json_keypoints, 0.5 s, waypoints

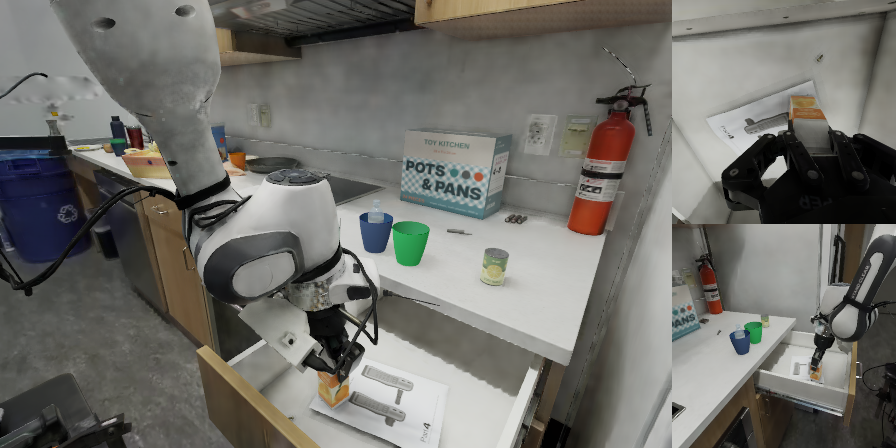R 485 -105 111, 18 -2 -98, 10 99 0, 37. Camera 162 -385 537, 71 61 -37, 65 -76 0
{"arm": {"points": [463.4, -102.7, 228.5, 482.3, -133.2, 110.5, 488.3, -76.1, 110.6]}}

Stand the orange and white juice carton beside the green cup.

{"arm": {"points": [539.3, -123.9, 353.2, 560.2, -133.3, 234.9, 560.1, -113.2, 235.0]}}
